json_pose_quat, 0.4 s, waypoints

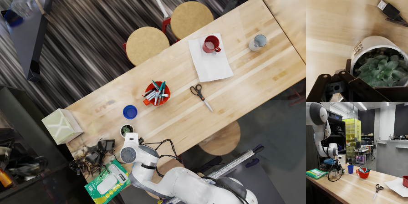R 492 244 51, 1 -1 -100, -15 99 -1, 82. Camera 544 82 1439, 7 -5 -100, -55 -83 0
{"arm": {"position": [0.492, 0.244, 0.051], "rotation": [0.004, -0.074, 0.997, -0.003], "gripper": 0.082}}

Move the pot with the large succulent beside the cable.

{"arm": {"position": [0.473, 0.193, 0.067], "rotation": [0.001, -0.084, 0.996, 0.000], "gripper": 0.041}}
